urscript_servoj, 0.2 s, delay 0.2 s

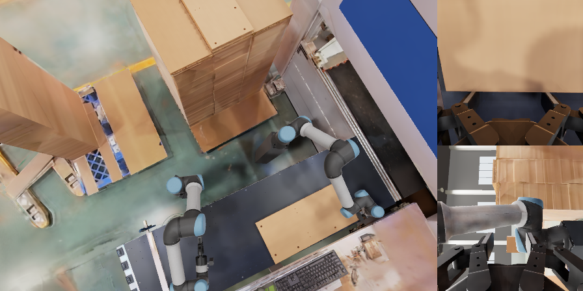R joints -326 -53 75 -22 -87 -90, 400 -422 251, -94 34 0, 1 1 -100, 44. L joints -51 -42 71 -119 -86 99, 724 732 16, 0 7 -100, -100 -2 0, 85. Camera 196 -194 1941, -18 8 -98, 42 91 0
servoj([-5.6812, -0.9173, 1.3054, -0.3916, -1.5221, -1.5748]) # right
rq_move(122) # right
servoj([-0.8876, -0.7347, 1.2405, -2.0857, -1.5008, 1.7261]) # left
rq_move(1) # left

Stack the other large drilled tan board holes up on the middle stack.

rq_move(121) # right
servoj([-0.9237, -0.7539, 1.2663, -2.0871, -1.5212, 1.7100]) # left
rq_move(0) # left
